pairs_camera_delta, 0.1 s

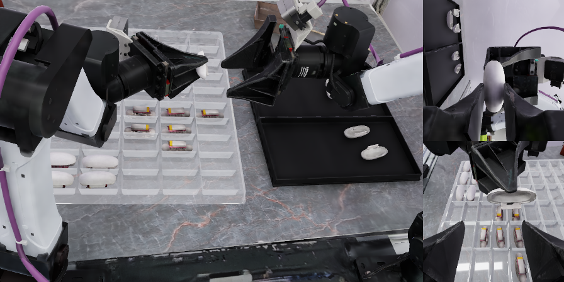R 34 -113 795, -98 0 -18, -11 -77 63, 69. L -25 -131 799, 73 -44 52, 17 -62 -77, 22. Camera 713, 16 -62 -77

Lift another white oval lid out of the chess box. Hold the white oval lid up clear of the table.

R: position x=+4 y=+5 z=+0 rotation rx=+0.9 ry=+3.4 rz=-2.5 grip=-2 | L: position x=-43 y=-11 z=+4 rotation rx=-0.2 ry=-4.3 rz=-6.6 grip=-22
